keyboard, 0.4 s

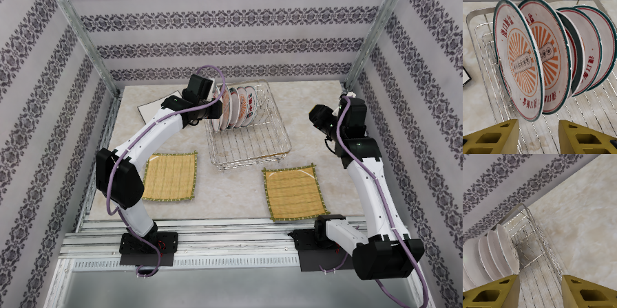R 269 646 530, -12 49 86, 81 56 -20, 28. L -80 703 611, 27 71 65, 96 -18 -20, 27. Camera 939, -2 86 51, 100 2 0

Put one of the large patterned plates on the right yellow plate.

R> x1 L> d6 f12 w6
